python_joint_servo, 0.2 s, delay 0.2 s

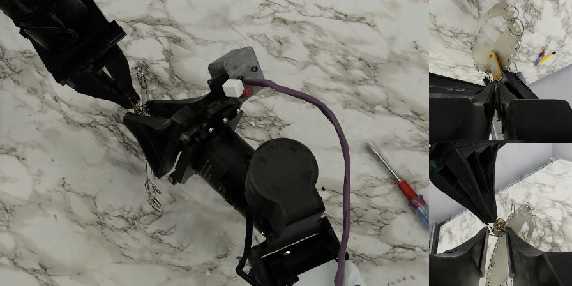R joints 46 118 72 49 -22 20, 360 165 185, 39 92 3, 87 -36 -34, 24. L joints -6 110 112 -81 18 -62, 367 191 204, 13 -31 -94, 80 -53 29, 2. Camera 134 -4 755, 36 14 -92, 37 -93 0
right.servo_j([0.801, 2.066, 1.252, 0.848, -0.385, 0.346])
right.gripper.move(0.024)
left.servo_j([-0.105, 1.925, 1.948, -1.421, 0.318, -1.083])
left.gripper.move(0.002)

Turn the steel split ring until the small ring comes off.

right.servo_j([0.853, 2.019, 1.238, 0.776, -0.269, 0.069])
right.gripper.move(0.014)
left.servo_j([-0.105, 1.925, 1.948, -1.421, 0.313, -1.083])
left.gripper.move(0.000)
